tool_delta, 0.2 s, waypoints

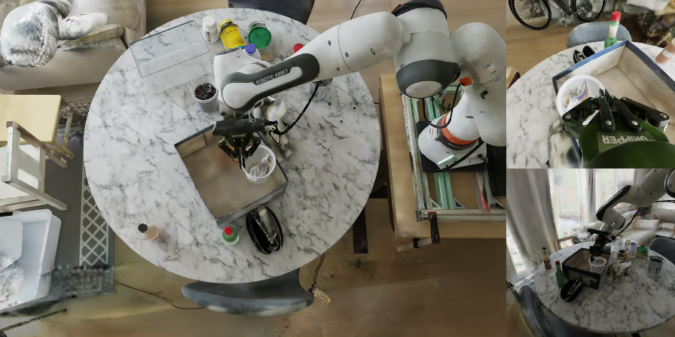R -32 1109 360, 11 72 -68, -99 11 -5, 6. Camera 1232, 0 95 30, 100 0 0

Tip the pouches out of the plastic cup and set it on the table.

R498502502501501499494
